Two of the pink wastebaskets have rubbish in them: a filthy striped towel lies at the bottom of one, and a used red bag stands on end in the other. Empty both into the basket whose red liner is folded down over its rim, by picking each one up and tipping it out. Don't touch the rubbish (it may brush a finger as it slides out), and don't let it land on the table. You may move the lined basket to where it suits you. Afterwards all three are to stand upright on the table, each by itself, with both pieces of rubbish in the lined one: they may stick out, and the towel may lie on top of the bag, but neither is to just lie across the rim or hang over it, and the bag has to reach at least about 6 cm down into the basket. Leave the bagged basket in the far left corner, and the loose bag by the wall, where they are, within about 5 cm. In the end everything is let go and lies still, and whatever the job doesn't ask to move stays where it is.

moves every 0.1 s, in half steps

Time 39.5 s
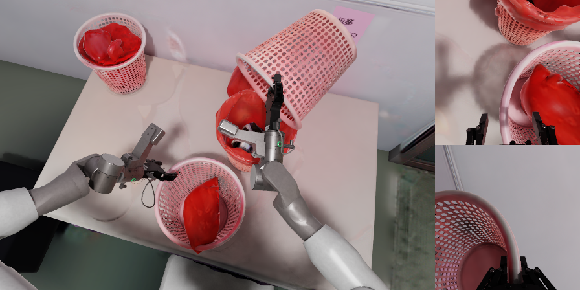C567 R534673373511471595516406470017e571687243 L453745331545584530577481439064e369650265

R591486522497518523490e496500501
R615484525499522531490e494502501
R637488521500526538490e492502501
R658494516499530545490e492502501
R673506507498532549490e492504501
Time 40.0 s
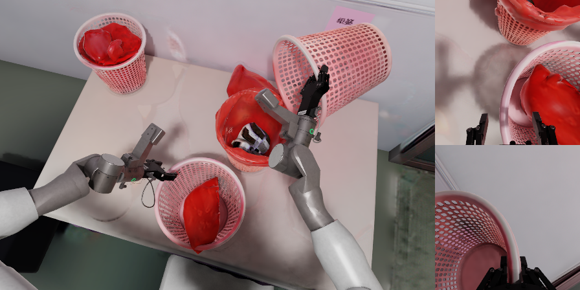C567 R567671378539482590539414466017e569688243 L453745331545584530577481439064e369650265

R684520496498534555490e490504502
R688540483499536559490e490504500
R683558467502536562490e490504500
R677576454502536566490e490506500
R663594444505536568490e490506500
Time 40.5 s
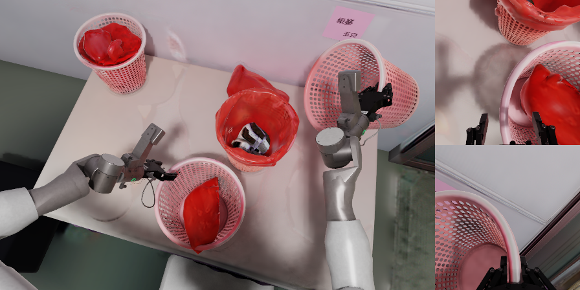C567 R613685371568513573566445449017e567689243 L453745331545584530577481439064e369650265

R644608435507536570490e490506500
R622618428509534569490e490506498
R600624426509532567490e491506497
R578628427510532565490e491506497
R556624431512530563490e490506500
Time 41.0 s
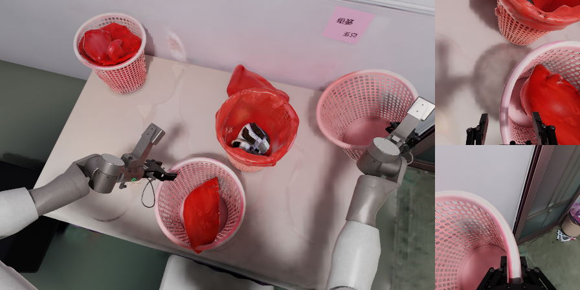C567 R639716352567550554566491426017e564690243 L453745331545584530577481439064e369650265

R538616433513528559490e491506497
R521608442515526554490e493506497
R510596450511524547490e493504497
R502580459510520539490e494504499
R497562468511516533490e494504499
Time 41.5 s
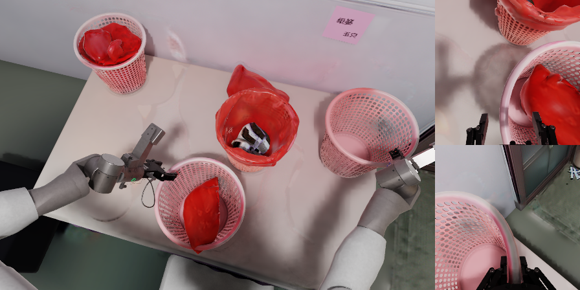C567 R644741339552571547546523414017e562691242 L453745331545584530577481439064e369650265

R495544479510512525490e496504499
R496524490506508515490e498502498
R498508498503502506490e500500500
R499498504
R499496506
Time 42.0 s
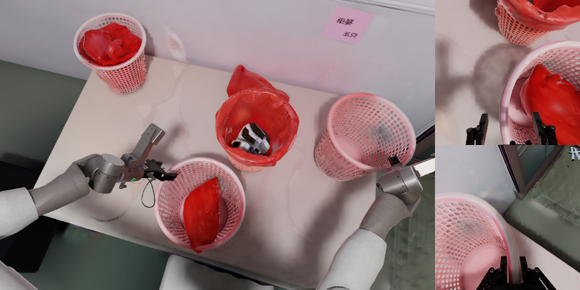C567 R643746336548574546540528413017e562692242 L453745331545584530577481439064e369650265

R499494506
R499494506
R501494506
R501496504
R500496502
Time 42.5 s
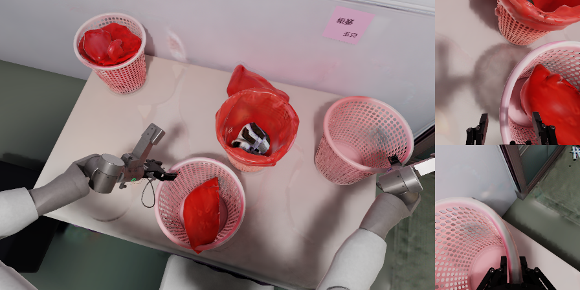C567 R643745336548574547540529413017e562692242 L453745331545584530577481439064e369650265

hold
hold
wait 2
R500514500502500500490
R500524500
R499532496502500500490
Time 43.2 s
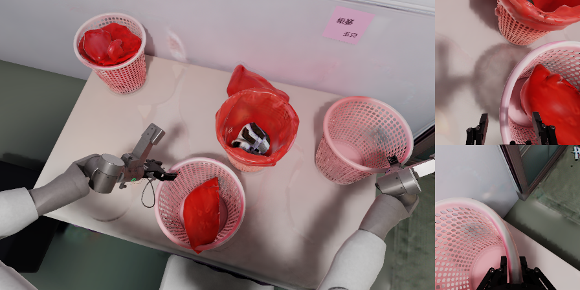C567 R643748337548573549540531414017e562692242 L453745331545584530577481439064e369650265

R500528498
R500526498502500500490
R498524498
R498520498
R500518498500500500490
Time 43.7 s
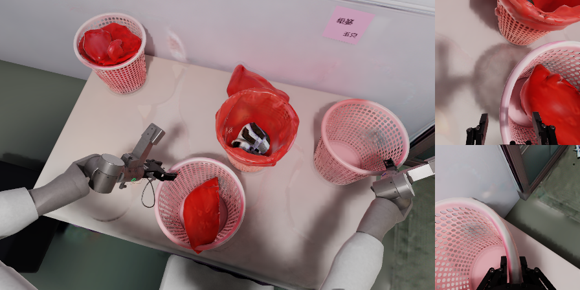C567 R643753337548572550540533414017e563693241 L453745331545584530577481439064e369650265

R502514500
R500514498502500498490
R500514500e509504491
R498514498e511502492
R501514496
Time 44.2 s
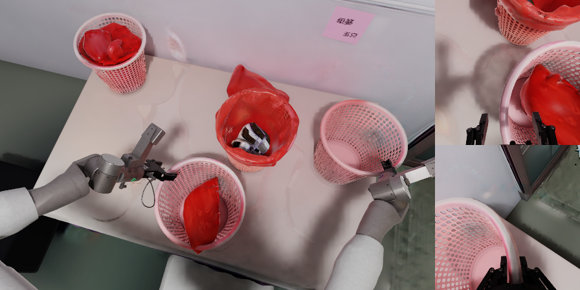C567 R643756337549571551540534415017e564693239 L453745331545584530577481439064e369650265

R502512498
R500510500502500500490
R500506502
R500510498
R500512498
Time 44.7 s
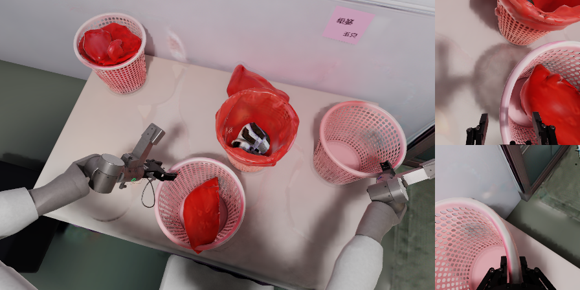C567 R643758337549570552540535415017e564693239 L453745331545584530577481439064e369650265

R500510498
R500508500
R500508502502498500490
R500510500
R502510498
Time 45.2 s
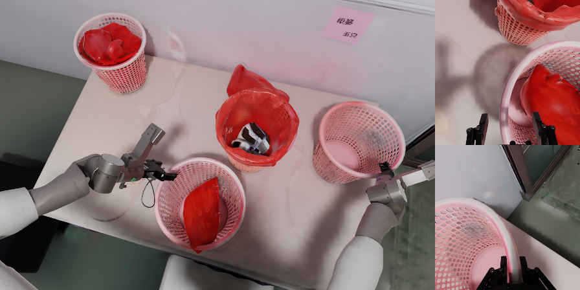C567 R643760337549569553540536416017e565693239 L453745331545584530577481439064e369650265

R500508498
R497508496
R497506496
R497506496
R497506496
R497506496
R497506496
R499506496
R499506496
R499506496
R499506496500500500532
R499506496500500500532
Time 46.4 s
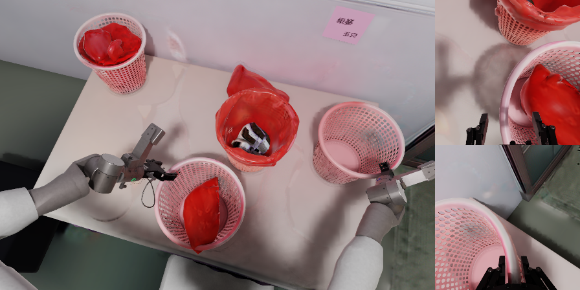C567 R643760337549569553540536416032e565693239 L453745331545584530577481439064e369650265

R500504498500500500526
R498502500500500500507
hold
hold
hold
R486460486500500500518
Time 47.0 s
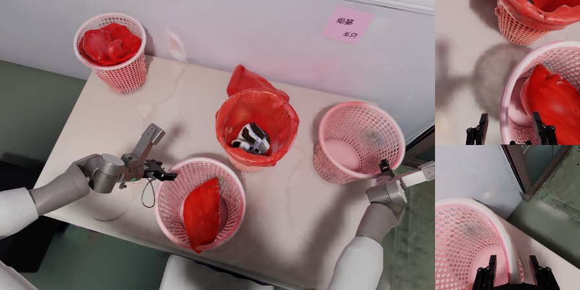C567 R642760336549570552540535416051e564694238 L453745331545584530577481439064e369650265

R473418472498500500518
R473390472504500497511
R475388471506502497500
R485432484
R498472498e498506490
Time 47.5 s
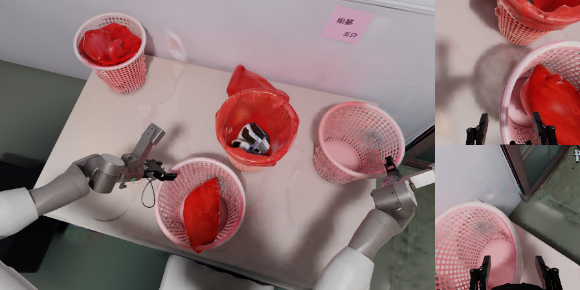C567 R636741330549570552540535415065e555700233 L453745331545584530577481439064e369650265

R502494500e507502493
R506492501
R505490503
R503490504
R503490504
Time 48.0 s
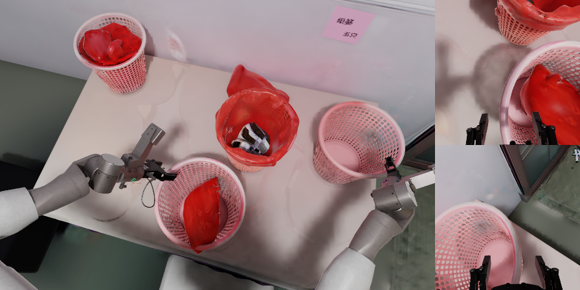C567 R637741330549570552540535415065e555700232 L453745331545584530577481439064e369650265

R500494502
hold
hold
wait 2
L500510502500500502496
L503520504
